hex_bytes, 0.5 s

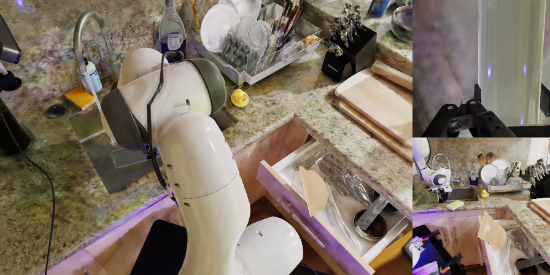R -223 948 669, -21 98 -5, -35 -2 94, 64. Camera 1023, 0 79 61, 100 0 0

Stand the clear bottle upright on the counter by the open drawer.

80C7FE7E681480C806B8E
